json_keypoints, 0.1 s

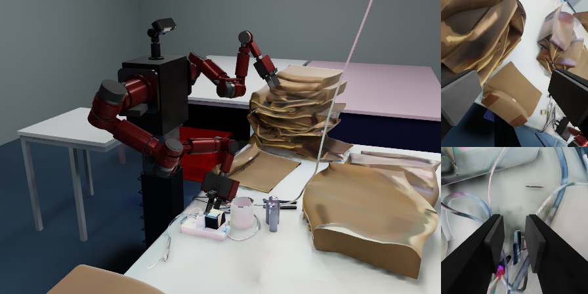R 381 -299 27, -15 -48 -86, -95 32 -1, 23. L 463 400 419, 55 -1 -84, 49 -81 33, 78. Camera 936 -1742 866, -32 88 -34, 94 34 0
{"right": {"points": [399.6, -241.8, 130.3, 401.4, -306.1, 26.8, 360.9, -292.4, 26.4]}, "left": {"points": [397.4, 401.8, 519.8, 486.8, 360.8, 435.5, 439.3, 439.7, 403.2]}}

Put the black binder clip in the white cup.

{"right": {"points": [397.5, -240.0, 124.6, 396.5, -303.2, 20.8, 360.2, -290.9, 20.8]}}
